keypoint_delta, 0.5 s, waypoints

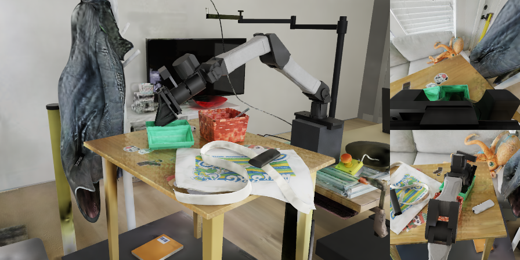R -116 310 1109, -83 54 -14, -16 1 99, 46. Camera 367, 0 28 96, 100 0 0

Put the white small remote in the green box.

R500491500502502505503502496
